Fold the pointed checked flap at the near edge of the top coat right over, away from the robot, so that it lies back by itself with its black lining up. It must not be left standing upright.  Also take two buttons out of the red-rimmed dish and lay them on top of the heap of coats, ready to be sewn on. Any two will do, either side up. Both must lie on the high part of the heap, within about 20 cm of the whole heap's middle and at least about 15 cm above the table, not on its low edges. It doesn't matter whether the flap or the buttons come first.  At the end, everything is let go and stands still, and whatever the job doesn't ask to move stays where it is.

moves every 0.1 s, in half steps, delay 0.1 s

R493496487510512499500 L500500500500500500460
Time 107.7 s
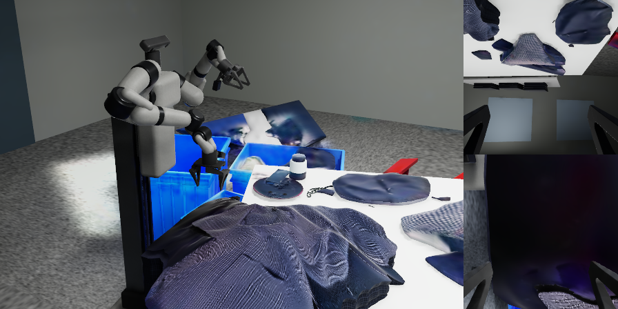C520 R478670650498600500594502466089e411582615 L512599753573563473533503594089e445619817

R486492477523524498500 L501498502500500500460
R483492464527530497500 L501498502500500500460
R477496464525530500500 L500500500500500500477e489490504
R479498463525532500500e463456515 L500500500500500500493e489490504
R482496460525532498500e466458518
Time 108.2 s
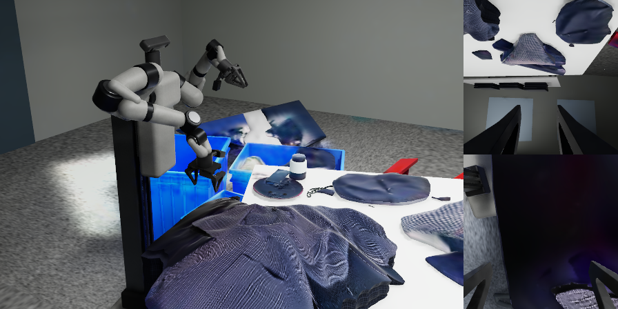C520 R474669644501598521585510448089e402576616 L512599753573563473533503594032e444618818

R486490460524530496500
R491488461524530496500
R488492460524532496500
R484498461525532498500
R483500464525532498500
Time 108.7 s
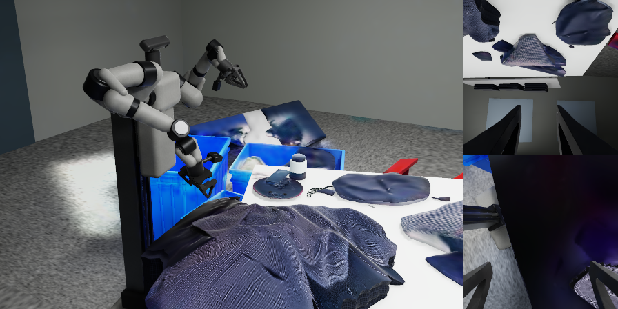C520 R470667635511591541568523430089e395568619 L512599753572564473533503594032e444618818

R484498465527530497500
R482498468529530498500
R480500467527530499500
R481502469527530499500
R479502469529530498500
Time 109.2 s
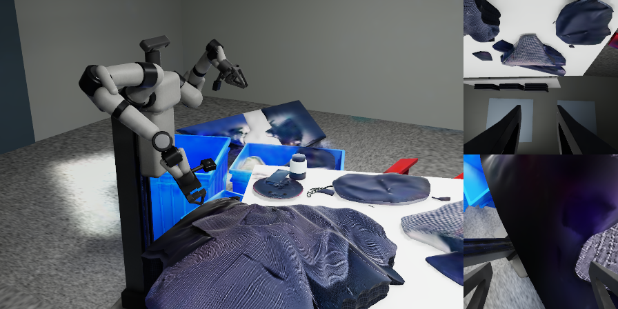C520 R467666625528578556545540420089e392566620 L512599753572564473533503594032e443617818

R479504469529530498500
R479506469527530499500
R481506469527530499500
R482506468528530496500
R481508469528530496500
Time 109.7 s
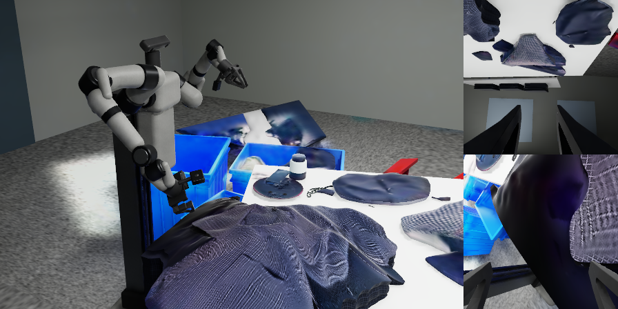C520 R463667615546563562524559423089e392568620 L512599753572563473533503594032e443617818

R479510471527530499500
R484512472527530499500
R485512469528530496500
R487518475527526497500
R489520481523524498500
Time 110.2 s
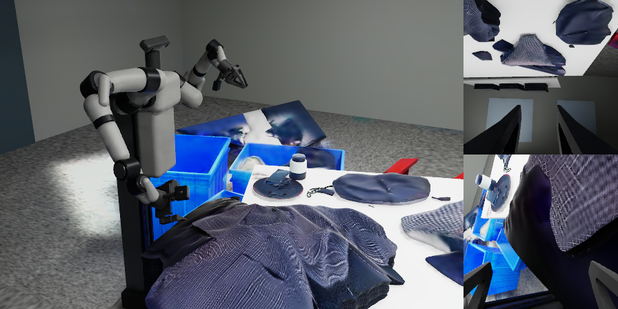C520 R459669606564548560505575434089e394572618 L512599753572563473533503594032e443617818

R494516489518518498500
R496516495514512497500
R498518501512508498500
R499516503510508499500
R501514502508506499500
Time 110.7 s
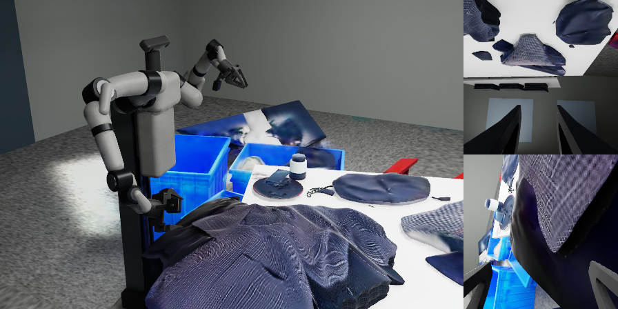C520 R458672603571542557499581442089e395576617 L512599753572563473533503594032e443617818

R500512500508506497500
R499512503508506497500
R501512502508506499500
R501510502506504500500
R501506504
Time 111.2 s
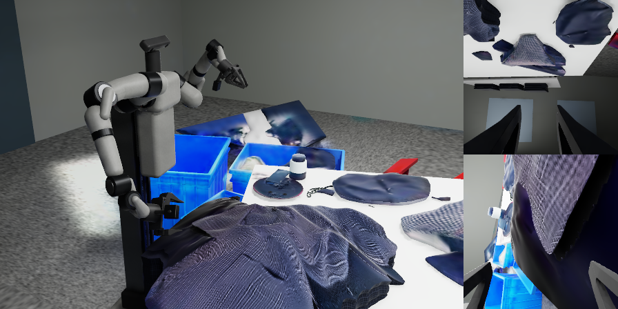C520 R458675602574539555496584446089e396578616 L512599753572563473533503594032e443617818

R501502504
hold
R501500504
R501500504
hold
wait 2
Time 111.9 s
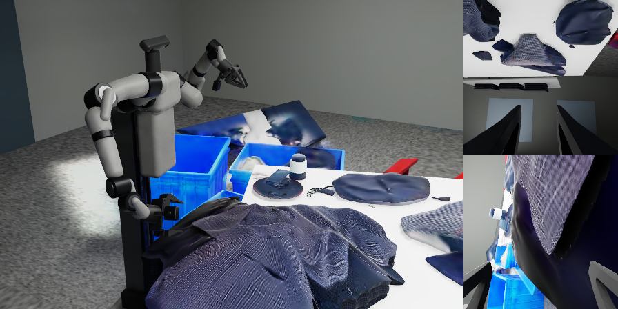C520 R458676603575538555496585447089e397579616 L512599753572563473533503594032e443617818

hold
R522508520
R544516540500502500500
R535514534
R528508526
R526508514
R530504519
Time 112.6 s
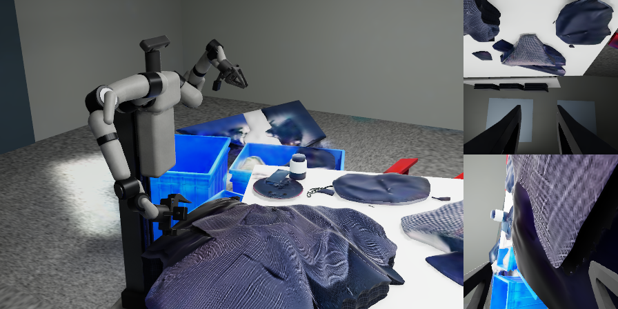C520 R465679609575538554495585448089e398581615 L512599753572563473533503594032e443617818

R533498529
R526496525
R522496520
R513490514
R508482512
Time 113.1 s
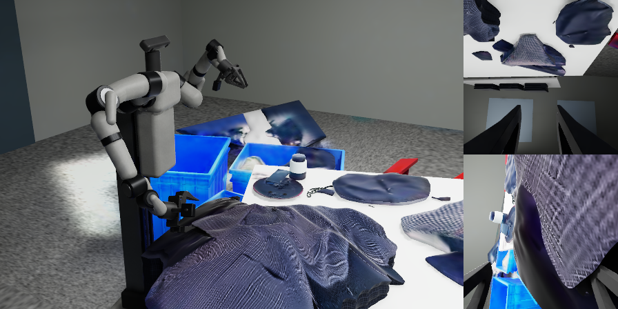C520 R470678615575537555495585448089e398581615 L512599753572563473533503594032e443617818

R503472508
R496468499
R496458499
R496452501
R500440500
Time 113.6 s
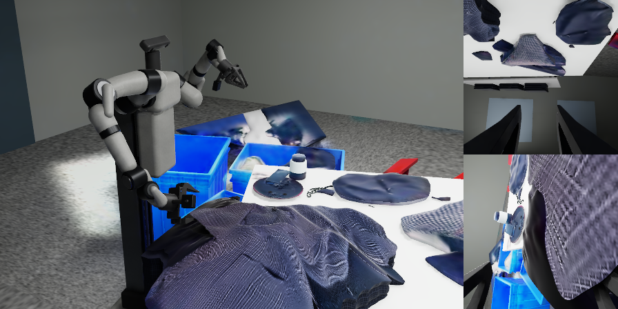C520 R470671617575537555496585448089e395575617 L512599753572563473533503594032e443617818

R502434499
R509424497
R515418495
R529412486
R541406477495502498500
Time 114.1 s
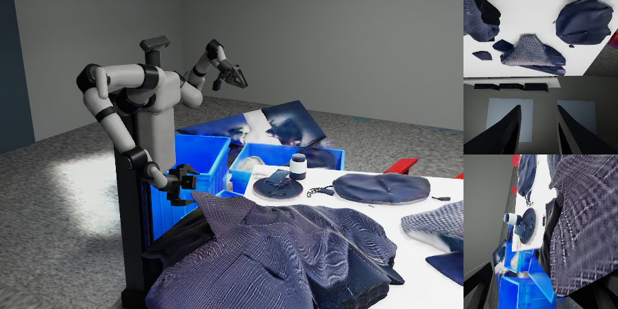C520 R471654618575537555495586449089e390565622 L512599753572563473533503594032e443617818

R551412471496506499500
R555420470496508501500
R564432465496510501500
R569440461496510501500
R568458464499508503500
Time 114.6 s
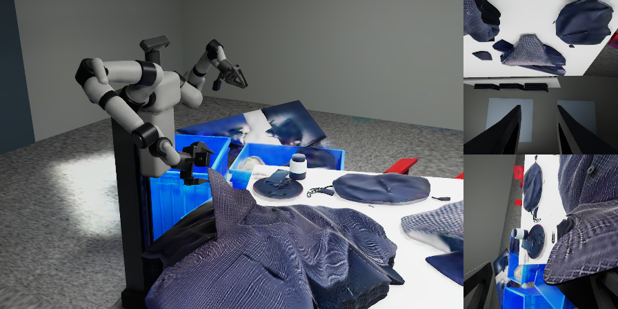C520 R487632610578538550491586449089e390562622 L512599753572563473533503594032e443617818

R565468467499508503500
R555480475499506503500
R555486475498506501500
R561488468498508501500
R558492471499506503500
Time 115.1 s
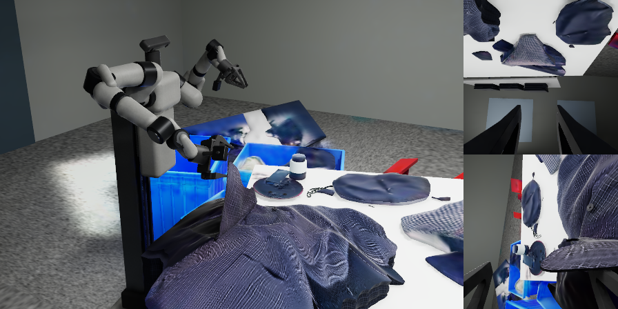C520 R500627602581538545488585450089e397567618 L512599753572563473533503594032e443617818

R558502473499506503500
R562512470499508503500
R555514475499506503500
R555518476501506504500
R558526471499506504500
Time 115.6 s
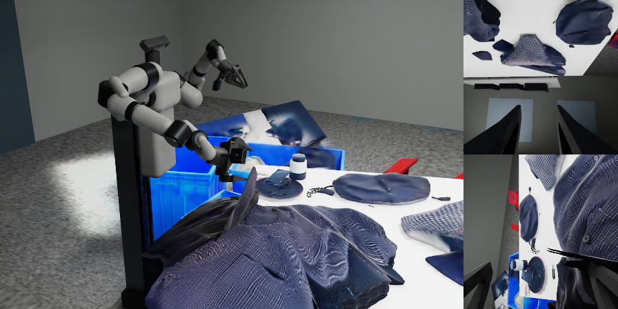C520 R515627595583539540484585451089e408576614 L512599753572563473533503594032e443617818

R544524480
R540530486499504503500e547526502
R545534478499508504500e554530504
R518512462
R487490458
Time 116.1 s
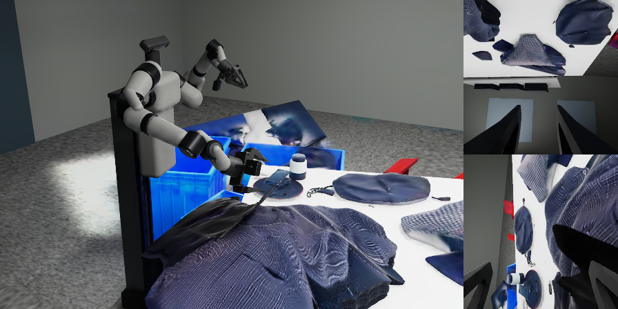C520 R526634588584540536479586453089e419584613 L512599753572563473533503594032e443617818

R451462445
R438442450
R433424460
R437410465
R460442478
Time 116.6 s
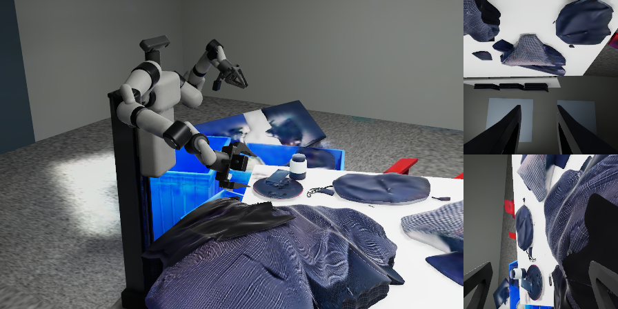C520 R513623578584541536478586453089e417581613 L512599753572563473533503594032e443617818

R489472493
R501496504
R501500504
R501500504
R501500504
hold
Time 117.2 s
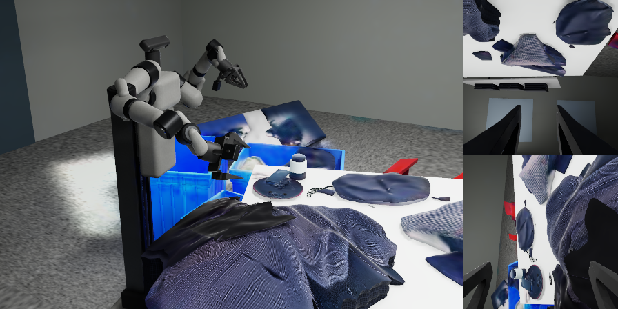C520 R510617575585541534479585452089e414577614 L512599753572563473533503594032e443617818

hold
hold
L503500501498498501500e500502500
L507498502494496502500e502502499
L514496504489494506500e504504499
L523496505482492508500e508504499
